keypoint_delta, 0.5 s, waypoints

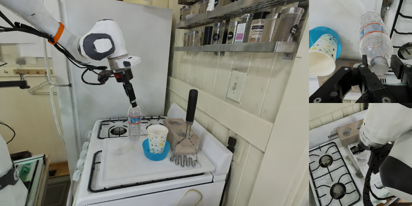R -86 234 668, 29 95 10, -31 -1 95, 41. Camera 493, 2 32 95, 100 -6 0

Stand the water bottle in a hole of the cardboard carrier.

R505501504490499536515500459
